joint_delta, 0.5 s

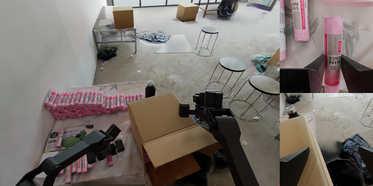R joints -1 69 76 -44 0 1, 356 -292 296, 80 -2 -60, -3 -100 -1, 86. L joints -33 83 52 -55 -6 -55, 215 163 52, 11 5 -99, 38 -93 0, 21. Camera -61 -25 819, 71 1 -71, 0 -100 -1

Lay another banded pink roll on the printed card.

L607543548502512623493
